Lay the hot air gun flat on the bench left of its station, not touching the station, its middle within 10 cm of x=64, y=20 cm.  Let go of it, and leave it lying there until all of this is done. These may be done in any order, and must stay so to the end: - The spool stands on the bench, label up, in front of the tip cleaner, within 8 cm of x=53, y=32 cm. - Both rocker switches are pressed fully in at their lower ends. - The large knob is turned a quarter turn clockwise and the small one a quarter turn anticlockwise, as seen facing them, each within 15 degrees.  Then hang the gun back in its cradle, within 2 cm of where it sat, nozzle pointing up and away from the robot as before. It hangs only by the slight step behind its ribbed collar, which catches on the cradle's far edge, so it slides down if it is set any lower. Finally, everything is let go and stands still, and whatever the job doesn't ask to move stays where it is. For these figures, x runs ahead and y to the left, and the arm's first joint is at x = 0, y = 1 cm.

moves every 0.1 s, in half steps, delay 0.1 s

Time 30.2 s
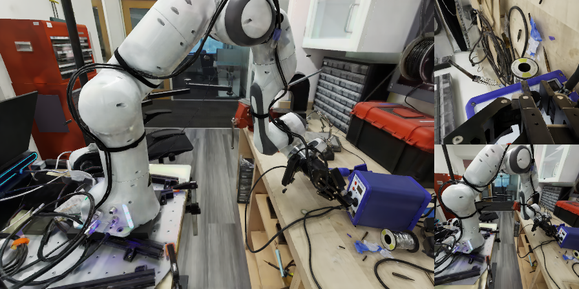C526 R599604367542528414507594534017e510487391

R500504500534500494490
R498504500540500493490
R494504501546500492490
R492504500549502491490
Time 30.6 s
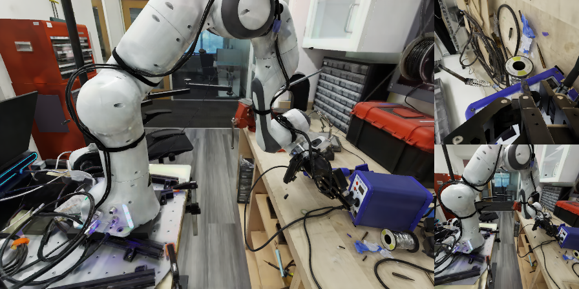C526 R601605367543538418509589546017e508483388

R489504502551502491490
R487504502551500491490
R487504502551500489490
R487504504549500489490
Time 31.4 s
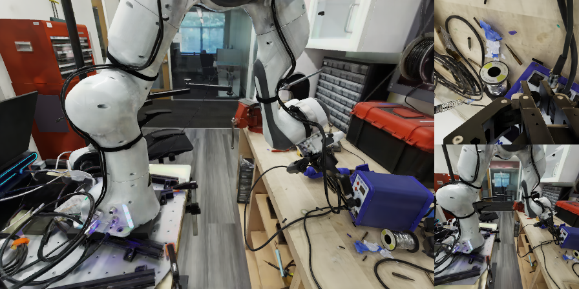C526 R601606367547567443514558580017e501472375

R487502504545502490490
R487502506542502492490
R487502506542502492490
R487502506540502491490
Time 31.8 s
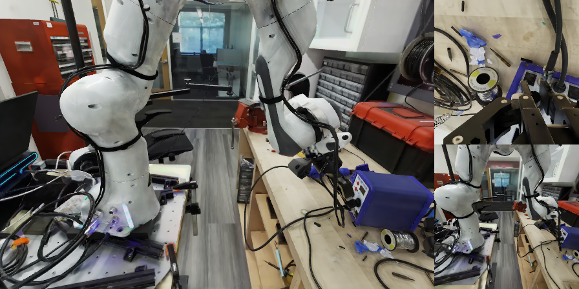C526 R601606368551577462517534593017e499470368

R487502506536502493490
R487502506534504494490
R489502504532504494490
R491502504530504493490
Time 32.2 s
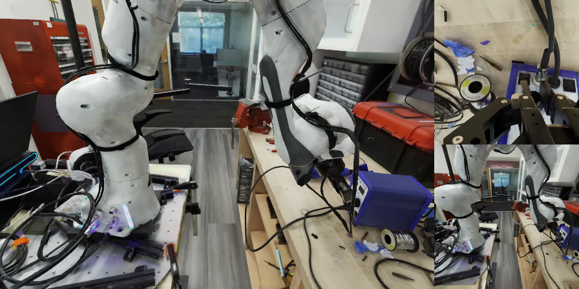C526 R601606369553581477516517597017e499469364

R495502505528504493490
R497502506527506495490
R499500506527506495490
R499500506527506495490
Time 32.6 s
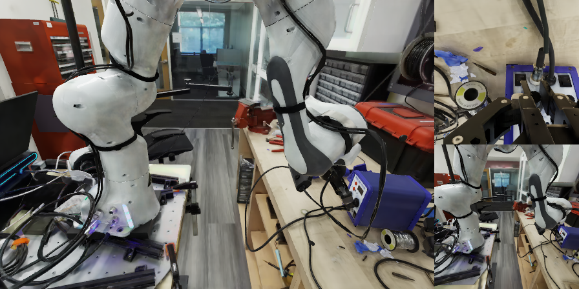C526 R600606369556582490516501599017e499471358

R499500506527506495490
R499500506527506495490
R499500506525506495490
R499500506525506495490
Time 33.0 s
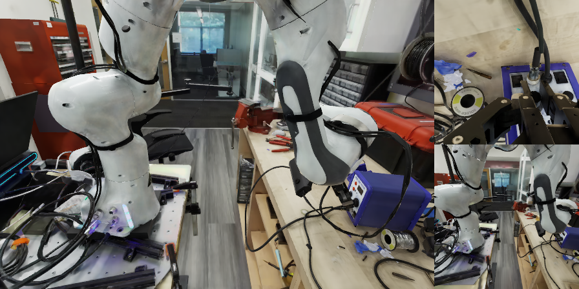C526 R600606369557582499516489598017e500472351

R499500504521506496490
R501500504519504495490
R501500504517504497490
R499500504515504497490
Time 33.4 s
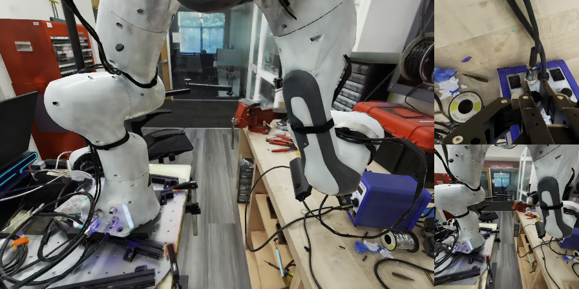C526 R600606370559581507516480597017e499475343

R499500504511504498490
R499500504506504499490
R500500502504504499490
Re498502491
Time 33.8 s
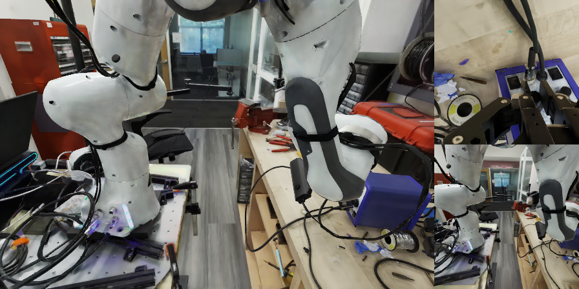C526 R600606370559580510516476596017e498476339

hold
hold
hold
hold
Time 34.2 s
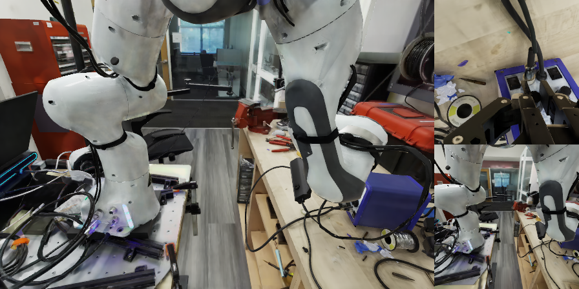C526 R600606370559580511517474595017e498477338

hold
hold
hold
R500500500498502500516
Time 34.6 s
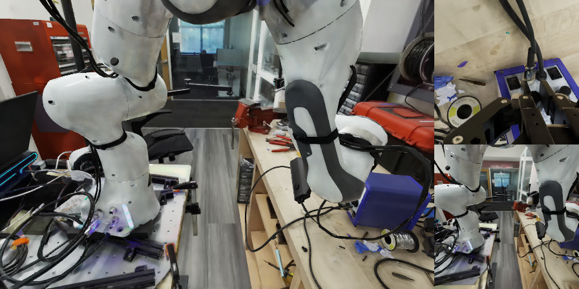C526 R600606370559580511518473595017e498477337

R500500500498502500516
R500500500498502500516
R507496497496500497507
R513490496
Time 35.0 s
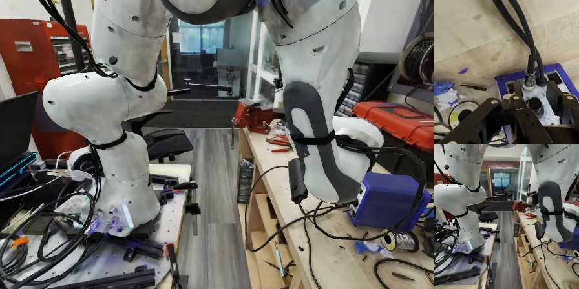C526 R598607370559580511518474595033e498477337

R513490498
R511490498
R509490498
R507492497
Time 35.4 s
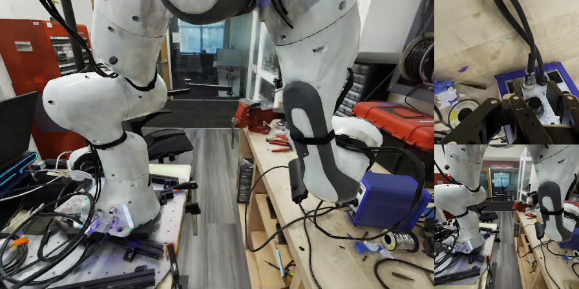C526 R599607370560580510519474595033e498477337

R507492497
R502494498
R486494501
R467496504
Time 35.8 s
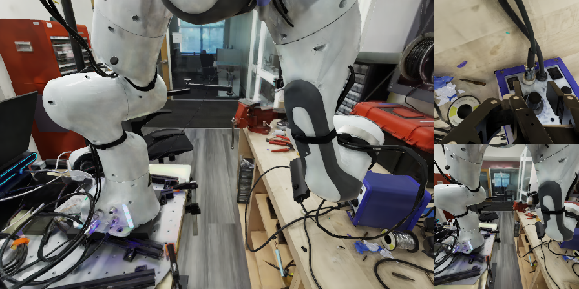C526 R600606370560579510518474595033e498477338

R452496507
R438496505
R442496507e463478479
R450496515e468480484
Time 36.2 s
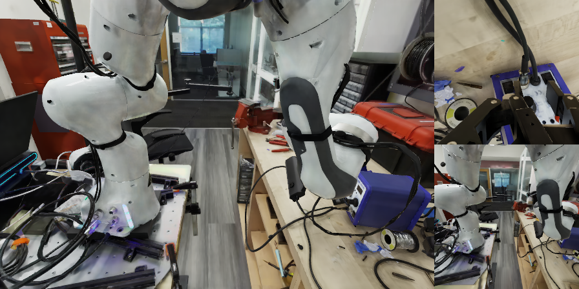C526 R597606372560579511517474595033e496475337

R467496524
R482498531
R493498535
R499498538
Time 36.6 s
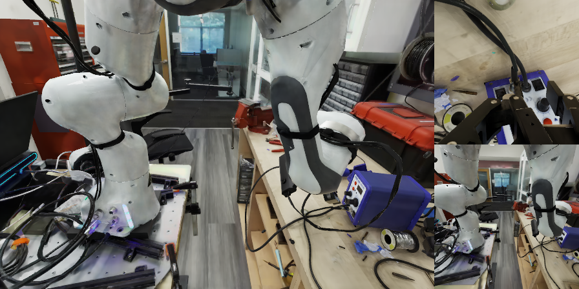C526 R593605376560579511517473595033e494474336

R509500530
R517502517
R524506501
R530506489
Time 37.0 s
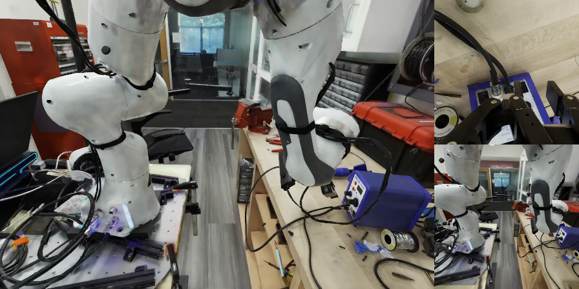C526 R595605382560579511517473595033e496474339

R527508487
R524510490e514520490
R521514496
R519518497
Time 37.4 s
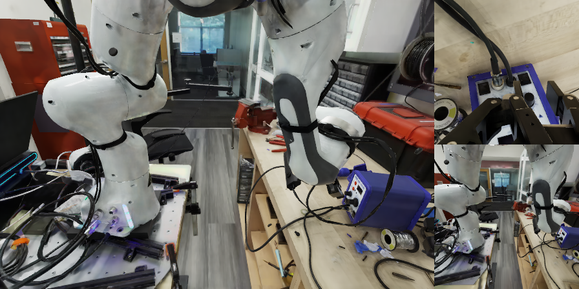C526 R599604381561578509518475595033e497475340

R519520497
R519522497
R518522499
R514520503503498505500
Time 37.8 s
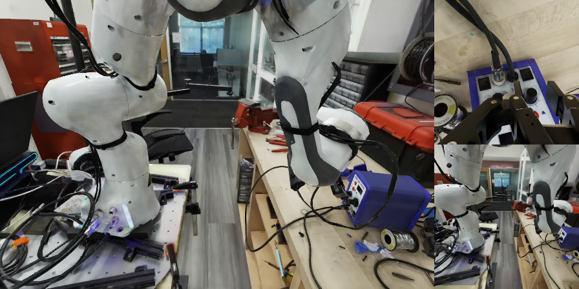C526 R602604380562578508518476595033e498476340

R507520503505498505500
R503518505505498505500
R499518504505498505500
R499516504505498505500
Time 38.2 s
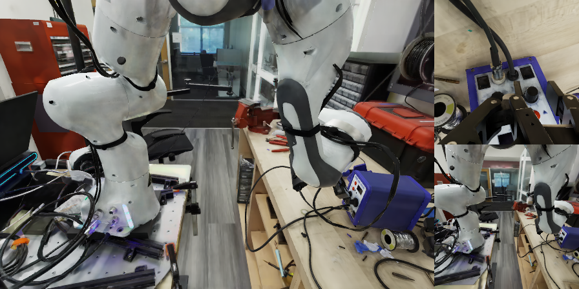C526 R603604379562578508519476595033e499477340

R499516504505498505500
R499514504503496505500
R500512502
R500506502
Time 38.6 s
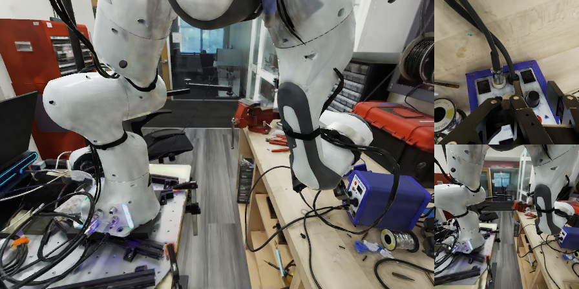C526 R603606380560579509518475595033e500478339

hold
hold
hold
hold
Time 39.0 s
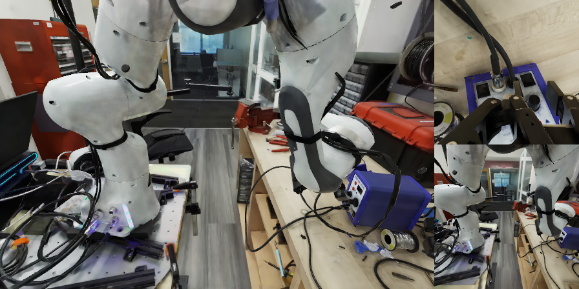C526 R603607380560580510518474595033e501479339

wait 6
R498498498
R500500498
R500500498500500500467
R500500498500500500467
R500500498500500500471
R500500500500500500481
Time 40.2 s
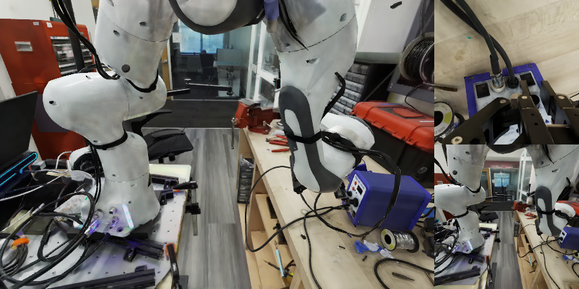C526 R603607380560580510518474595016e501479339

R500500500500500500488
R500500500500500500488
R500500500500500500488
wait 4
R500500500498500502490
R500500500494500501490
R500500500489500502490
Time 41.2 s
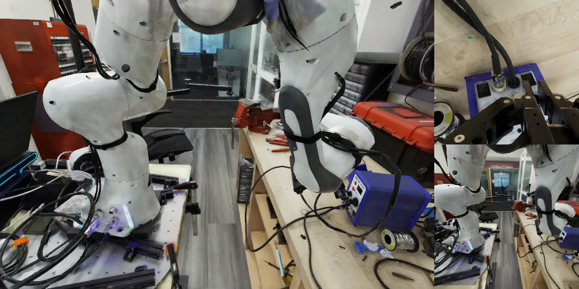C526 R603607380559580510518475595013e501479339

R500500498486500501490
R500500498481500503490
R500500498477500502490
R500500498473500503490
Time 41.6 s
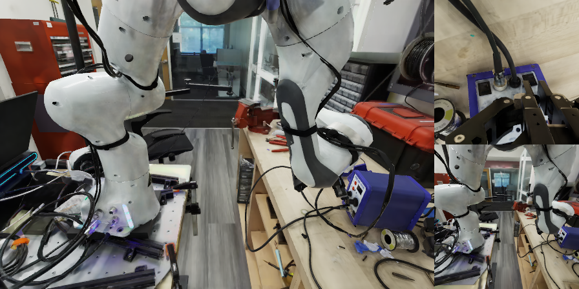C526 R603607380558581506518480596013e501477344

R499500496469500502490
R499500496465500504490
R499500496461500503490
R497500493458500504490
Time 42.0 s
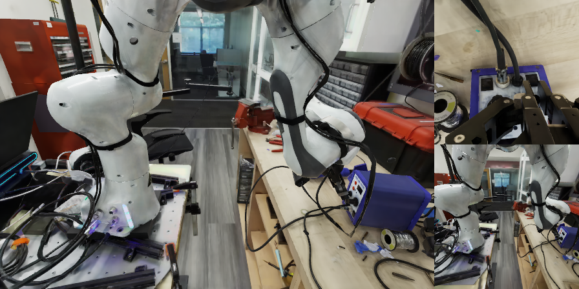C526 R603607380556583498518490598013e501474350

R497500493454500506490
R495500493452498507490
R494500491452498507490
R494498491452498507490
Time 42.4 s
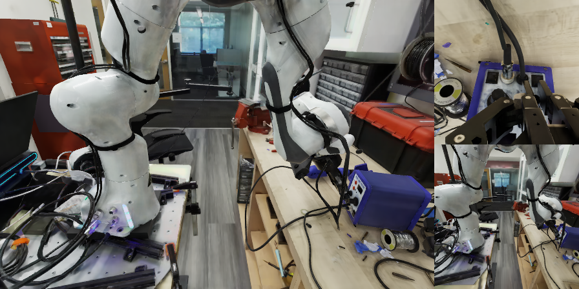C526 R603607379553582480519512598013e501472358

R494498491451498509490
R494498491449498509490
R494498491449498509490
R498498491451500509490
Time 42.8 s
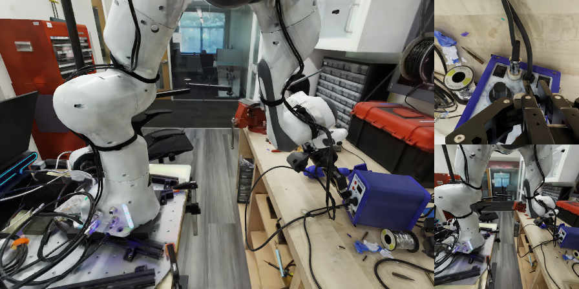C526 R603607378550578462517534592013e502472364

R500498492451500509490
R501498492451500509490
R501498492451500509490
R501498492449500509490
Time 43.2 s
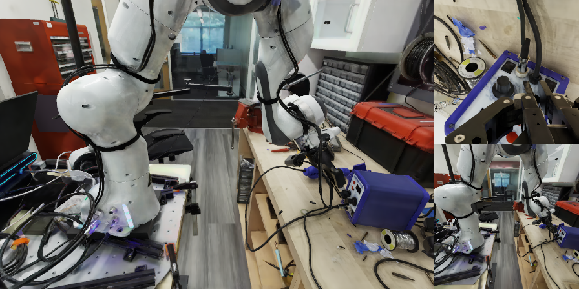C526 R602606378547570446515554583013e504474370

R501498492449500511490
R501498492447500510490
R503496493447502510490
R503496494447502510490
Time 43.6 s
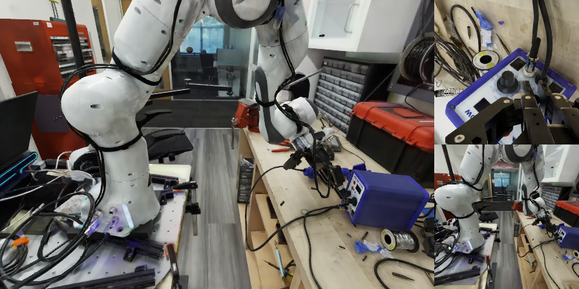C526 R602606377545558432512572569013e507479376

R503496494449502511490
R503498494451502509490
R503498494456502508490
R503498496460502507490
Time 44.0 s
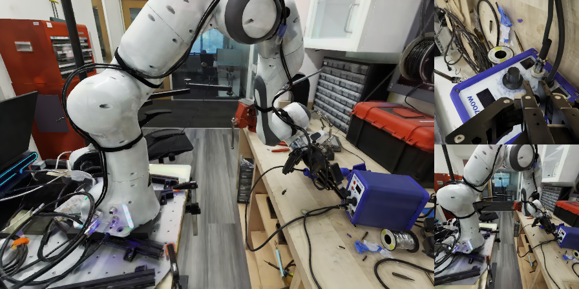C526 R602605377543544421508585551013e511485383

R503498496466502506490
R503500496473502505490
R503500496477502504490
R503500496483502503490
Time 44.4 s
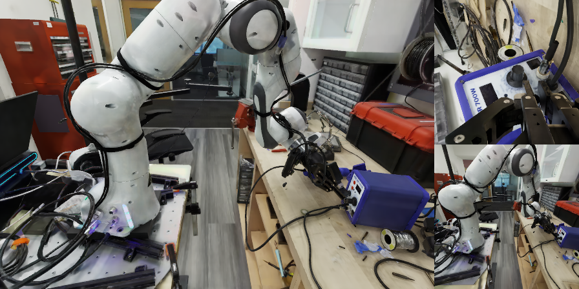C526 R602605376542535416506591541013e512489387

R503502496486502501490
R503502496490502500490
R503502496490502500490
R503502496492502500490
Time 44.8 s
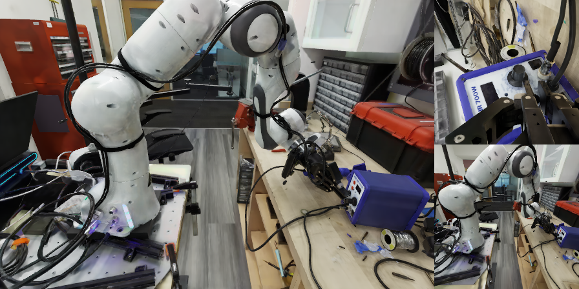C526 R602605376542532415505593537013e513491388

R503502496492502500490
R503502496
R502502498
R504504499
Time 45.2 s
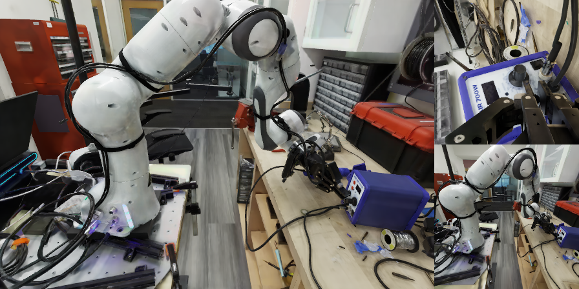C526 R602605376541529413505594534013e514493389

R504504499
R504504499
R504504499
R504504499
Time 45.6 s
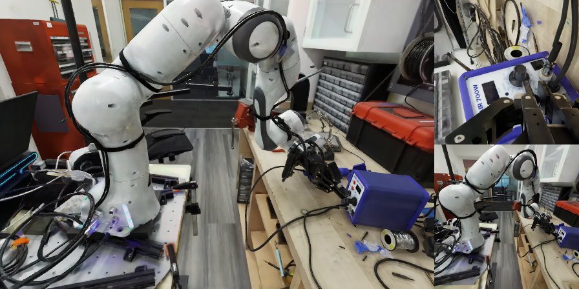C526 R602605376540528413505594533013e514493389

R504504499502498500520
R502504498502498500521
R502504498502498500520
R493508503504500501510
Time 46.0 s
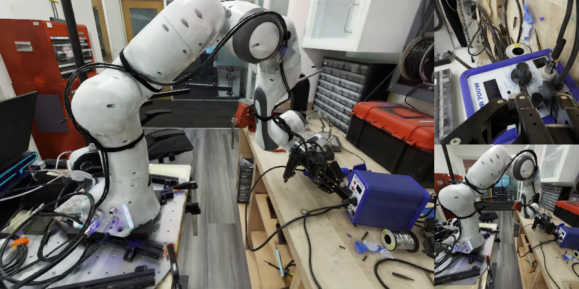C526 R603604375541527413506594532028e514493388

R490508508
R490508508
R491506506
R491504502
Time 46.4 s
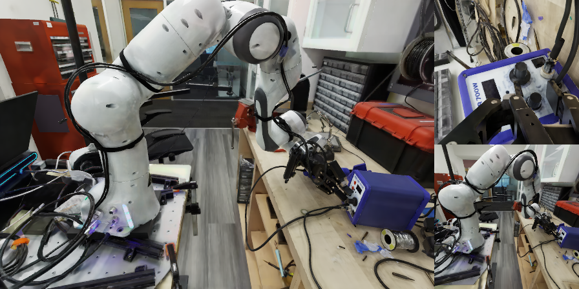C526 R603605376541528413506594533033e514494388

R492502500
R490500498
R490500498
R475496505
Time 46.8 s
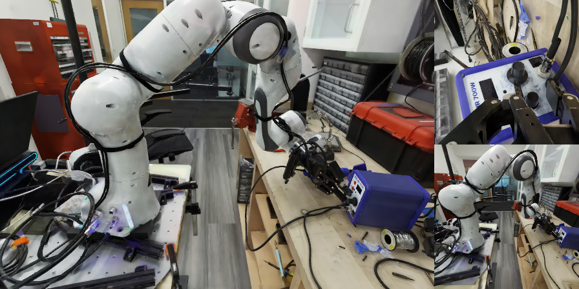C526 R603605376541529414505594534033e514494388

R459492513
R446486518
R437478521
R436466514502502498500
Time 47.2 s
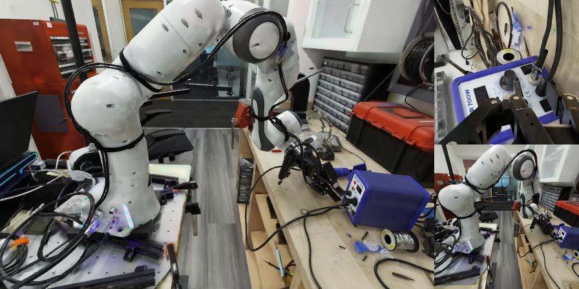C526 R598607378541531414504593535033e514493388

R436456506506504499500
R452448485521506498500
R467444469535510498500
R478444453547512501505
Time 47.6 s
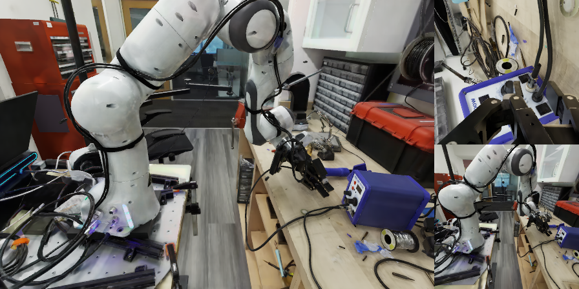C526 R591605381539536415505591541033e510486387

R484442444551512501505
R482442446551512501506
R479446451550510503500
R476448457550508503500
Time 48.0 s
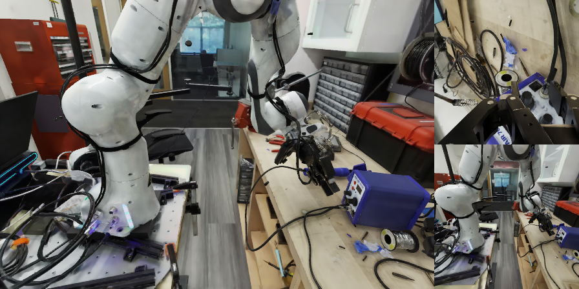C526 R590600374533558425510577563040e503474376

R477448459548508505500
R478448457548506505500
R480448457548506505500
R484450456548506503507
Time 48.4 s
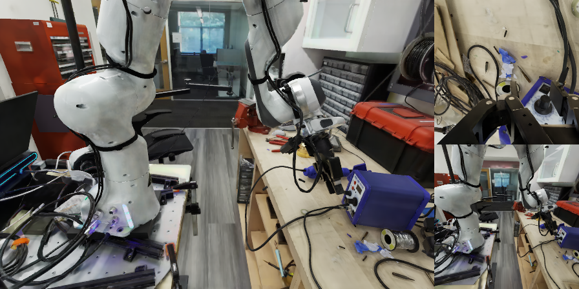C526 R588596368528577442514556581041e493464367

R486450455548504503507
R493456452545502500507
R499460451543500500500
R509470451539496499500
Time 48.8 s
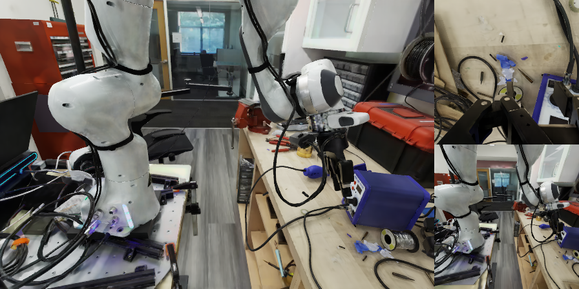C526 R588591363525589461518535592049e485459362

R517476452537494497500
R528482450536490494505
R534488447536488493505
R541494447536486493505e505516442
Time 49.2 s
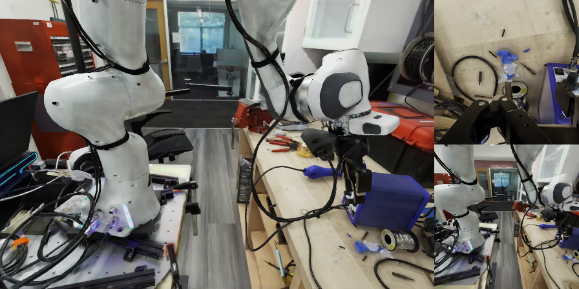C526 R591587354527595484520511597054e481458355

R546500448538486493500e512526427
R552502449538486491505
R562500451538486491500
R572506452539486487500
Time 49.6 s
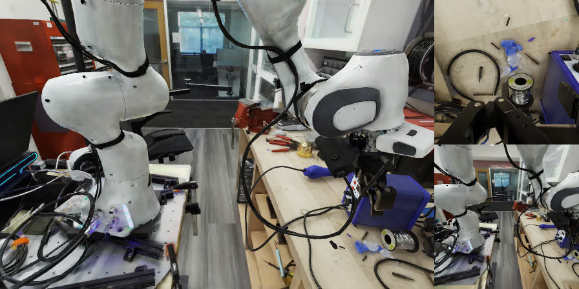C526 R595587345530595502517492598060e481460346

R580512454539486485500
R580532472532490480500
R578542488524492478500
R568544505518494479500
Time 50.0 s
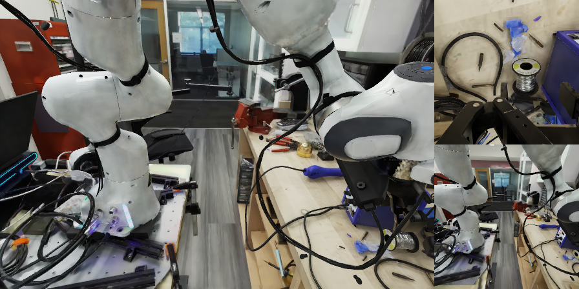C526 R603589338537591518513476596061e482468331

R558540515512496482500
R548532513505496485500
R543524508501496486500
R536520503496496489500
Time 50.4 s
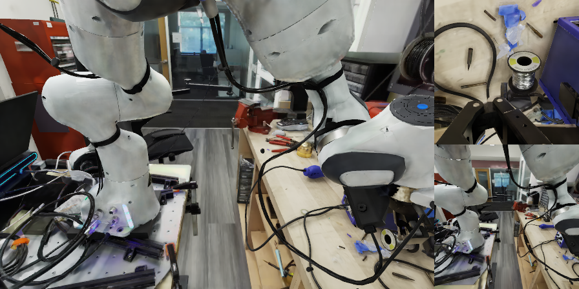C526 R608595339544587524512468594061e486475324

R533520498496496491500
R529520495494496491500
R529520495494496491500
R527520495493496493500
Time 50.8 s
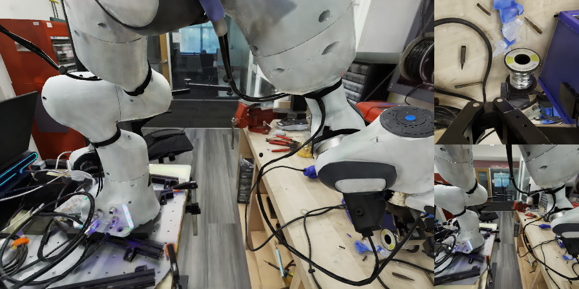C526 R611598341548584524512467594061e489478323

R523518496493494495500
R522512494495494495500
R520506492494494497500
R516504491494494497500
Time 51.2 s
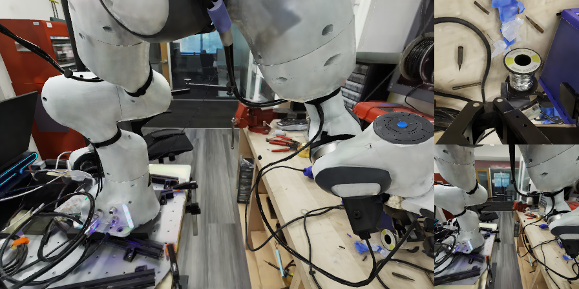C526 R612599342550583523512467594061e490480323

R516504491494494497500
R514506490494494497500
R514506492494494499500
R509506496
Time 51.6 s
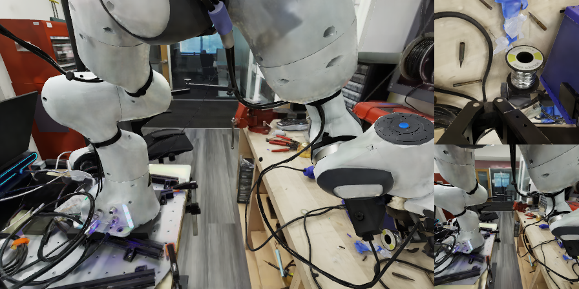C526 R613600341551583523510468594061e491481323

R506502499
hold
hold
hold
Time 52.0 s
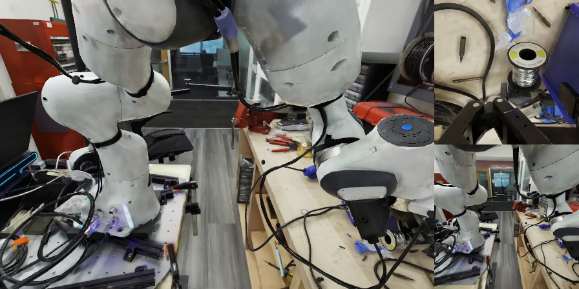C526 R615600340551583522509469595061e492481323

R496500499
R496500499
R496500501
R496500501
R496500501
R496500501
R496500499
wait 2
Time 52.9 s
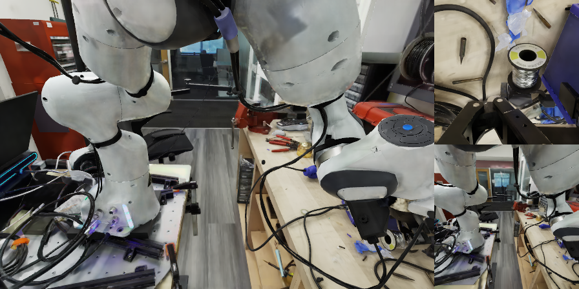C526 R614600341550583523509469595061e492482323

hold
R511522504
R521540510
R530554514
R534550516
R536548515
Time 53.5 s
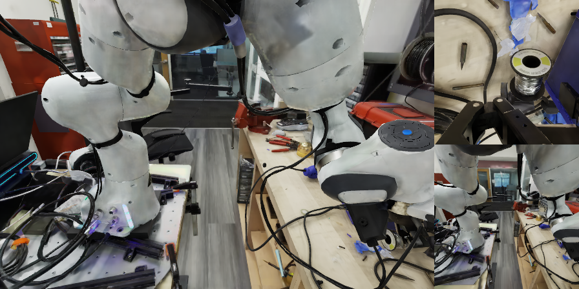C526 R615604341549584522508471595061e494483324

R535540511503502494500
R533536508503502494500
R528526505503502494500
R526524505503504494500
